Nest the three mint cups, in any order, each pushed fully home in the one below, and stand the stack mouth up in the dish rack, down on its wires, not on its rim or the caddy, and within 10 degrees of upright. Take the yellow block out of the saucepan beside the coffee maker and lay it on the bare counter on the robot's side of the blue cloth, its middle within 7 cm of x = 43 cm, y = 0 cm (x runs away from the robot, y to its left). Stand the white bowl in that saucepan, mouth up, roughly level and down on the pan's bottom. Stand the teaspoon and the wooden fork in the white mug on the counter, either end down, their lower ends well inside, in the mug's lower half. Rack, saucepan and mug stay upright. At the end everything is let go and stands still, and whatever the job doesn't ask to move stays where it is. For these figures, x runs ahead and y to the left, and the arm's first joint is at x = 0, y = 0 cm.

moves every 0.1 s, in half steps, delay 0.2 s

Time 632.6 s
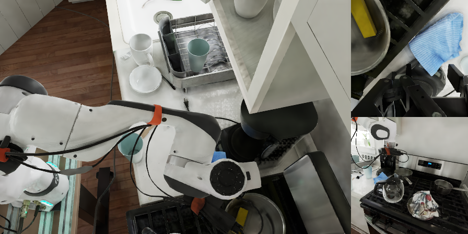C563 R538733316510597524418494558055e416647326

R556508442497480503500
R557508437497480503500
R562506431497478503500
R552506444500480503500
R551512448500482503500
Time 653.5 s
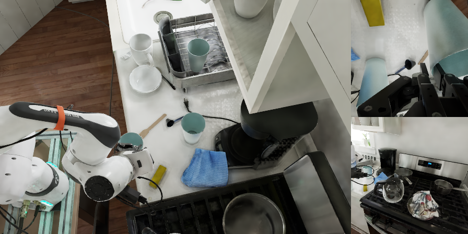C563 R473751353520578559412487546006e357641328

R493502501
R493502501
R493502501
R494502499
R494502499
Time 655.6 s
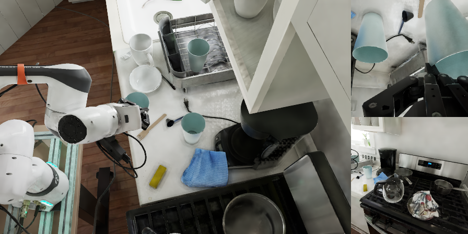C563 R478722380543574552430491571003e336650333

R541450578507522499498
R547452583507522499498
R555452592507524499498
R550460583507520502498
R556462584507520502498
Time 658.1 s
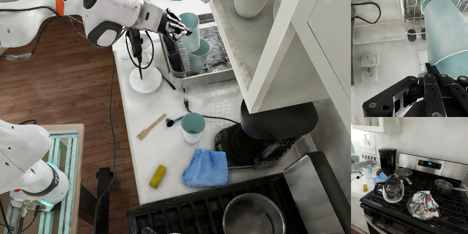C563 R515696435576562521482490598003e359655377

R517500527501512502498
R515504524503510500498
R513506523504508502498
R515504524504508502498
R516504523504508502498
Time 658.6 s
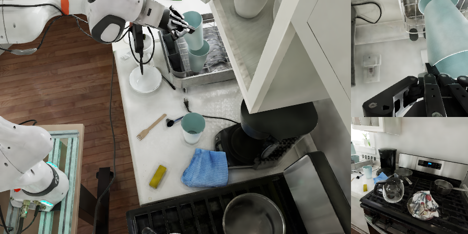C563 R517698438577561516487491599003e360659383

R515500524504508499498
R515494524504506499498
R513488525504506499498
R512484524506504501498
R512482524507504499498
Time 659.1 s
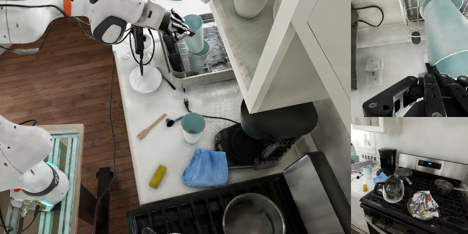C563 R517702438577562514489491599003e361660385

R512482524507504499498
R512482524506504501498
R512484521
R509490514
R504496507
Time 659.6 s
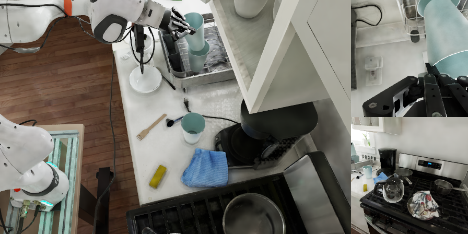C563 R518700440578561515490489599003e361661386

hold
hold
hold
hold
hold
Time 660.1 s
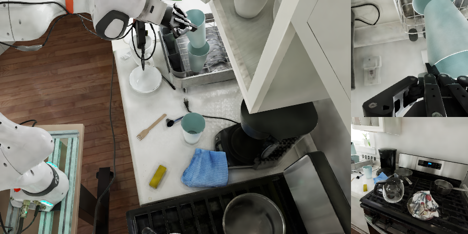C563 R519699441578562514491489599003e363661387

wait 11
R500516497
R502532496499500506498
R506548498499500508498
R510560502499498511498
R520568509500498518498
R528574516502498524498
R532572520503498529498
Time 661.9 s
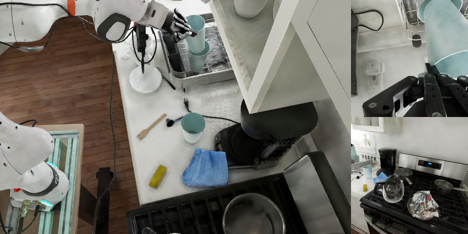C563 R519707439575565511493491599003e365662388

R533566527504496527498
R527564530506494523498
R520558530507494518498
R511542530506494513498
R507534531506492511498
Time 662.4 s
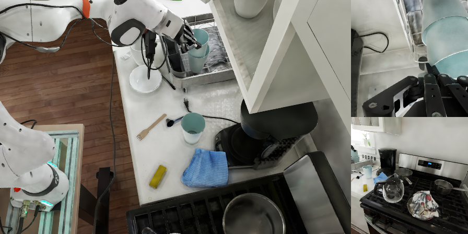C563 R525722439565576509496492600003e374662390

R504528530506492508498
R504524530508492506498
R504512527509492505498
R504508527510492502498
R503504529510492502498
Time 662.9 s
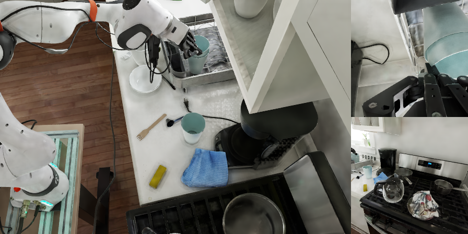C563 R525730439562578507496493600003e378663391

R503506529510492502498
R503506526510492500498
R503508526510492500498
R503512526510492500498
R500512526508492501498
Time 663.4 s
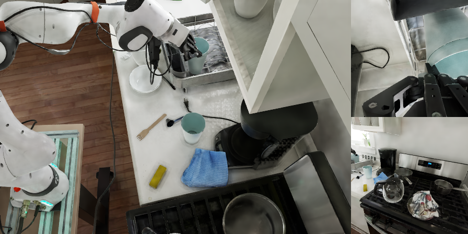C563 R525732439561579508497493600003e379663391

R499510524508492501527
R499510524507492502527
R499508524508492501524
R501502523507492499513
R502496522507492499500
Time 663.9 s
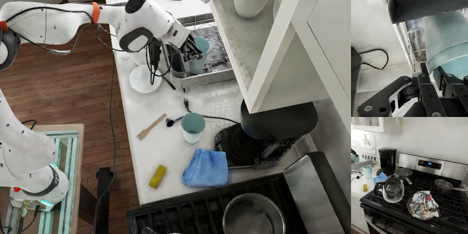C563 R525734440561579508497492600021e379664392

R502494519507494499500
R501492514506496501500
R500492510
R501494507
R501496504
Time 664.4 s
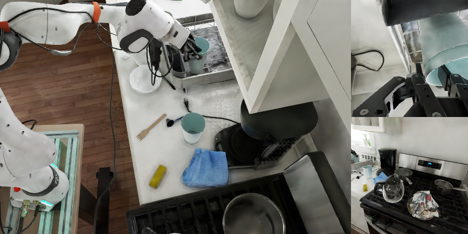C563 R526734442560579512494490599029e380663391

hold
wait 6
R505506493493500504500
R511508488486500509500
R510516490486500509500
R510520490487500506500
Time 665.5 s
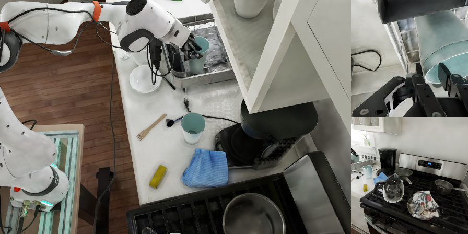C563 R526734442559580513493489599029e381663391

R506516492488500502500
R502514493490500500500
R501506494492500499500
R501504494493500501500
R502502493493500501471
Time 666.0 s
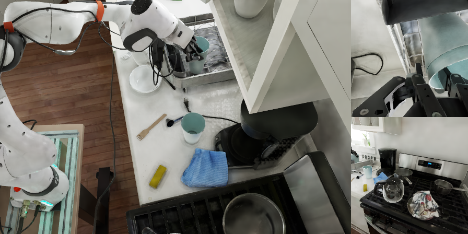C563 R526736442557582511493491599029e383664392

R502500493493500501471
R503500495493500501475
R502500496494502499486
R502500496497502500494
R500500497499502498494
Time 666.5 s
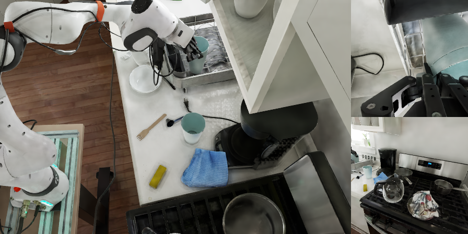C563 R527737441556582509492494600007e383664392

R499500496500504500495
R499500496
R499500496
hold
hold
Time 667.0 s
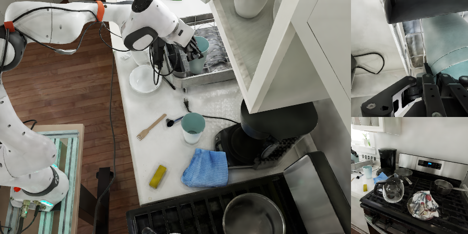C563 R527737441556582509493494600006e383665392

R499490498
R498478501
R496482508506500501495
R496486517512498498495
R495494522516498500495
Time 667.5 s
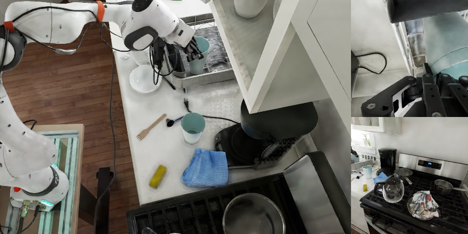C563 R527736440557582507494495600006e383665393

R495496522516498500495
R495496522516498500495
R497494521514496499495
R497494518514496499495
R497492518513496500495
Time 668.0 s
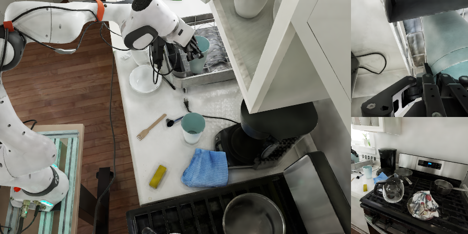C563 R527736441556582508495494600006e383665392

R497494518513496500495
R496496514510496500495
R496496508508496501495
hold
hold
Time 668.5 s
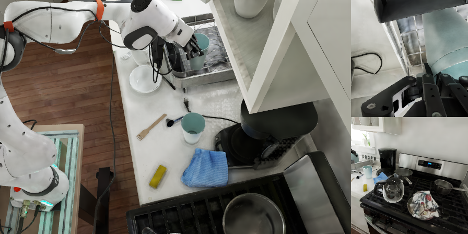C563 R527735443557581512495489599006e383664392

hold
hold
hold
hold
hold
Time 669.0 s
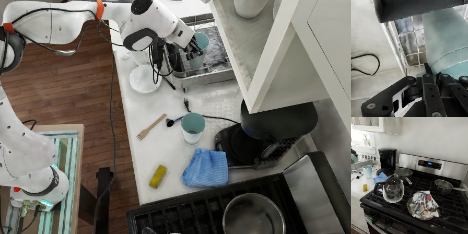C563 R526735443556581514493487599006e384662390

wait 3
R503504497
R503508497
R503510497
R503512500
R503514500
R503514500
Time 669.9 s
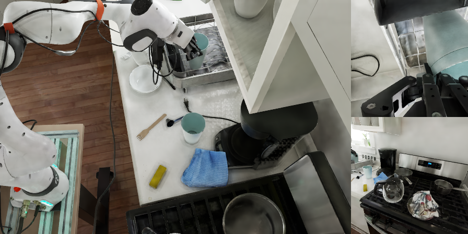C563 R526736443556582515493487599006e384662390

R504510499
R504506499
R504504499
R504502499
R503502500499500498525
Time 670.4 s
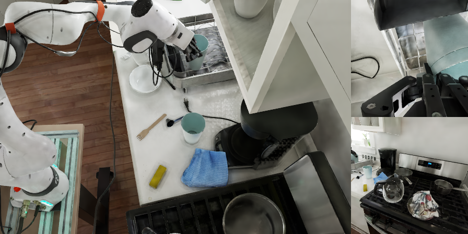C563 R526737443556582515493487599006e384663390

R503502500499500498525
R503502500499500498523
R502502499497500500512
R500502500
hold
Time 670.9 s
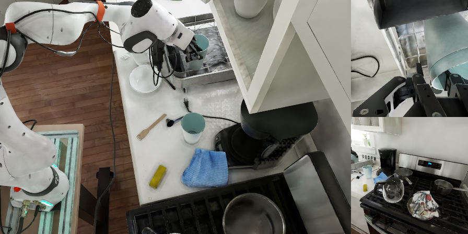C563 R526737443557581514493488599031e384663391

hold
hold
hold
hold
hold
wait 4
